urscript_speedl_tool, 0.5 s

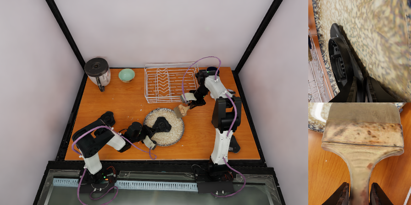R 204 871 529, -32 94 -13, -29 3 96, 18. L -18 948 402, 72 51 47, -43 86 -28, 9. Camera 967, -2 84 54, 100 2 0

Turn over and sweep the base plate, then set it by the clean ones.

speedl(in_tool([-0.001, 0.000, -0.002, 0.00, 0.00, 0.00]), a=5) # right
rq_move(255) # right
speedl(in_tool([0.000, 0.000, 0.000, 0.00, 0.00, 0.00]), a=5) # left
rq_move(238) # left
